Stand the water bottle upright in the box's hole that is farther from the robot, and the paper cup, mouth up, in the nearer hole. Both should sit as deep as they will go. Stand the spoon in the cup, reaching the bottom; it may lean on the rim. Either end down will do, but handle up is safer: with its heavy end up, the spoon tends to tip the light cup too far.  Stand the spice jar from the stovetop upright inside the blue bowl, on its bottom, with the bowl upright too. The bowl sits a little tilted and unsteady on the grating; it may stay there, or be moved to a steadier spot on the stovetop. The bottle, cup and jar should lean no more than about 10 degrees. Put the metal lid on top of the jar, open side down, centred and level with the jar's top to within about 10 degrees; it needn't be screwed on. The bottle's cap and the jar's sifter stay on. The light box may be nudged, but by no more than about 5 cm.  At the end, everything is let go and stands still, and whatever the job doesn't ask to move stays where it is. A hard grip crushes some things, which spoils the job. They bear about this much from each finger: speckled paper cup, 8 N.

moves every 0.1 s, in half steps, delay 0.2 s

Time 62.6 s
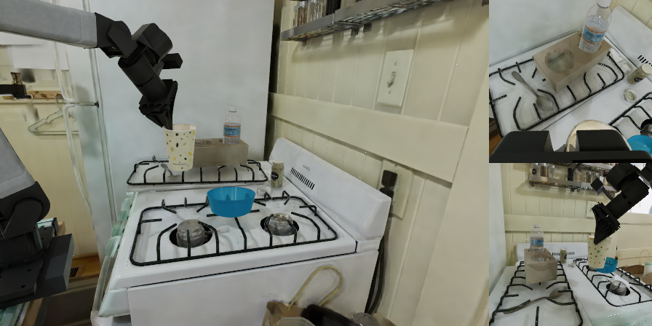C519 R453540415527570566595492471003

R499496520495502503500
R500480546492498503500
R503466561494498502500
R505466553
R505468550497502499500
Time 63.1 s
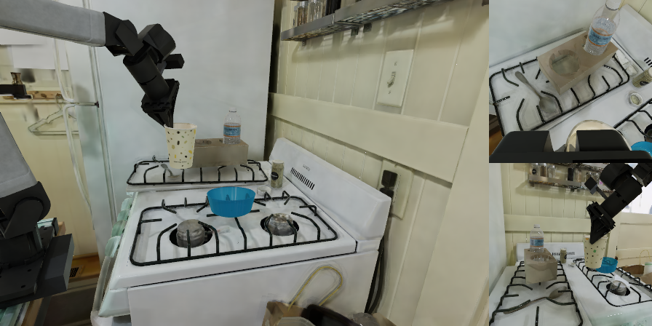C519 R453539420523573565596492475003

R503474549496500501500
R505476553
R506478561496500501500
R506482564494500502500
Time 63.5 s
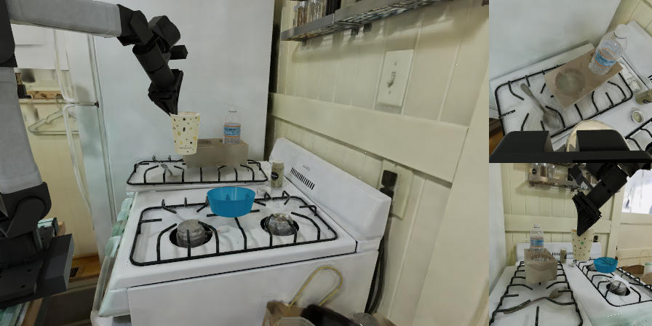C519 R453532433520572566598491480003

R505486560496500501500
R506494564496500501500
R504500565494500502500
R504502563494502502500
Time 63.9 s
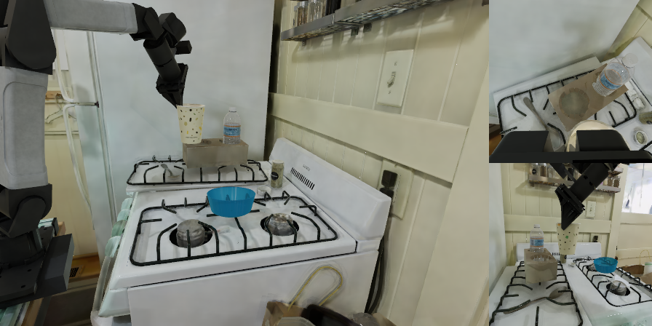C519 R454529444518572567598490484003

R507506566496502501500
R507508566496502501500
R509506555
R510512554502506499500
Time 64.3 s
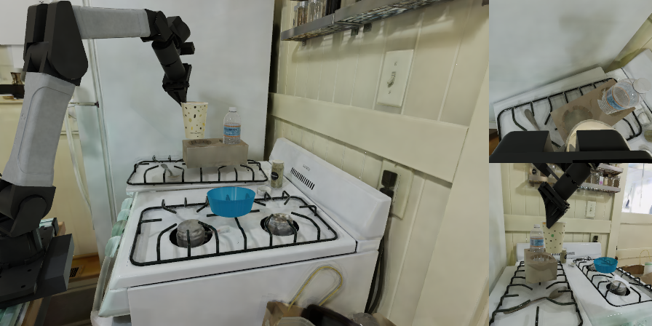C519 R454528457516573567599490487003

R510518546502506499500
R512524538506506498500
R513528533511506495500
R513544518509506496500
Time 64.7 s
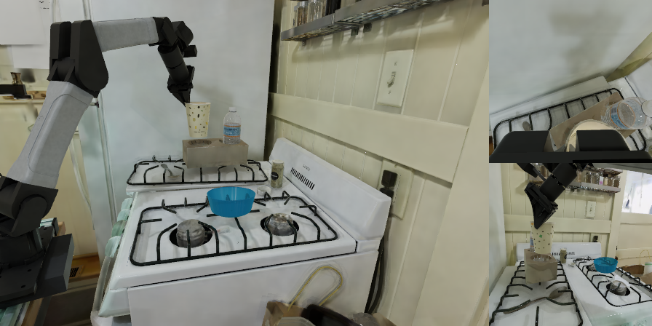C519 R455530466516572568599489489003

R510546510509508496500
R511524509515508494500
R511504512519506492500
R512478514520506491500
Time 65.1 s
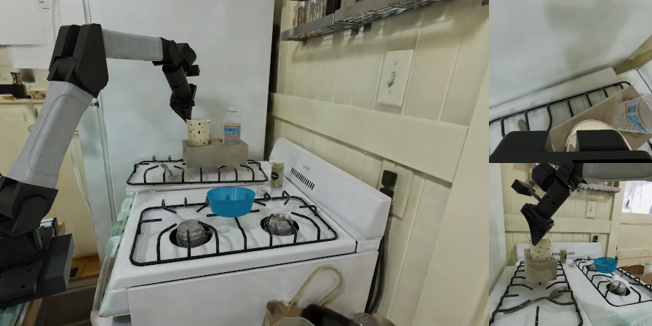C519 R455545467514576564599491489003

R512476514519506492500
R511482509517506493500
R509490503513506494500
R507494500511504495500
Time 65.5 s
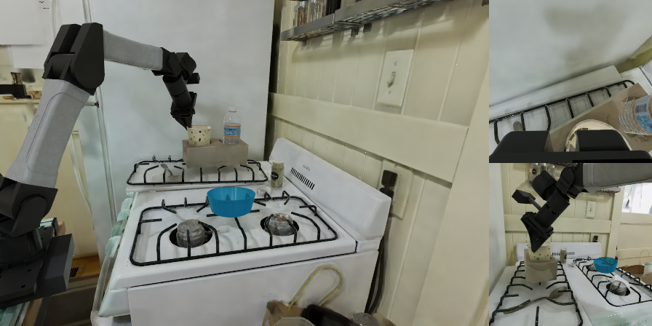C519 R455550468515574565599490489003

R510490500509504496500
R510486500509504496500
R510484500509504496500
R510486500509504496500
